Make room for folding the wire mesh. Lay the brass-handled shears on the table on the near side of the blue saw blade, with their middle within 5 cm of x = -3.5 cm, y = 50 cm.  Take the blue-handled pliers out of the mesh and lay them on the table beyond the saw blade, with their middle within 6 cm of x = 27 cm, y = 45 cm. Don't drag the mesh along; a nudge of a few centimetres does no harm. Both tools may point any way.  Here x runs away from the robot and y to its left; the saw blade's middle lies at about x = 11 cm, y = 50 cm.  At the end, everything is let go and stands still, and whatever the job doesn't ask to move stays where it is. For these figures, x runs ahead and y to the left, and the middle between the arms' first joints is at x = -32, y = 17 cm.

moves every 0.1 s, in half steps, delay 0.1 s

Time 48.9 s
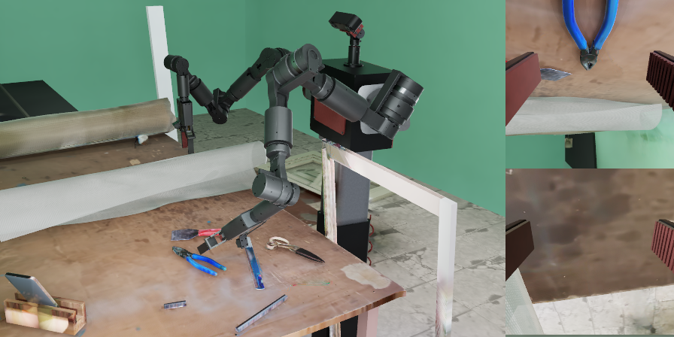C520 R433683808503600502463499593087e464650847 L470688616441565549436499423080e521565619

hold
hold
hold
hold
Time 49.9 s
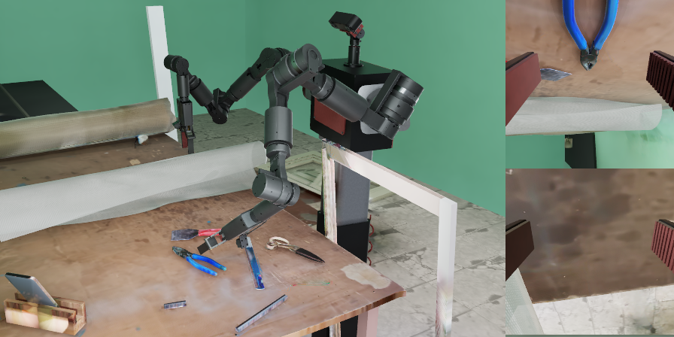C520 R433683808503600502463499593087e464650847 L470688616441565549436499423080e521565619

done
